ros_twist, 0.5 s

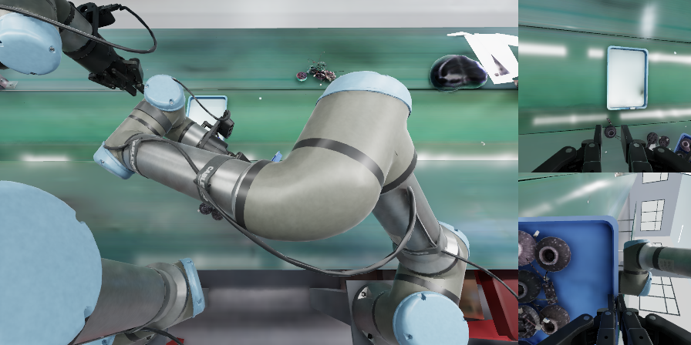R 319 -1 161, -45 -85 -27, -13 -23 96, 6. L 540 322 250, 13 -23 -96, 1 -97 23, 26. Camera 76 1 759, 40 0 -91, 0 -100 0

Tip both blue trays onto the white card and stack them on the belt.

right_twist: {linear: {x: 0.038, y: 0.076, z: 0.001}, angular: {x: -0.57, y: 0.31, z: 0.00}}
right_gripper: {position: 0.000}
left_twist: {linear: {x: -0.079, y: 0.190, z: 0.164}, angular: {x: -0.23, y: -0.14, z: 0.03}}
left_gripper: {position: 0.026}
